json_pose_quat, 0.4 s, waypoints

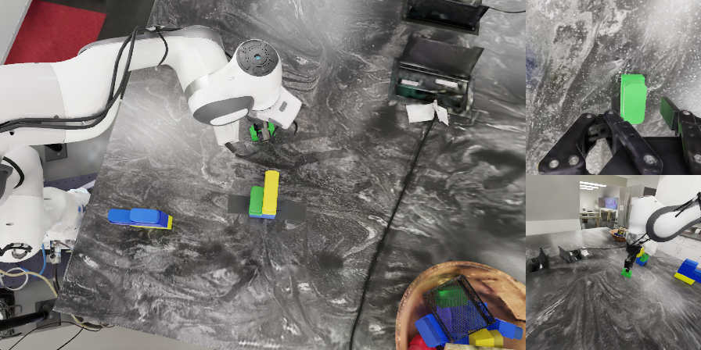R 552 105 62, 0 3 -100, -5 100 3, 54. Camera 496 -231 961, 4 22 -97, 98 -20 0
{"arm": {"position": [0.552, 0.105, 0.062], "rotation": [0.001, -0.025, 1.000, 0.014], "gripper": 0.054}}

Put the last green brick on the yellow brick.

{"arm": {"position": [0.563, 0.105, 0.020], "rotation": [-0.003, -0.030, 1.000, 0.001]}}
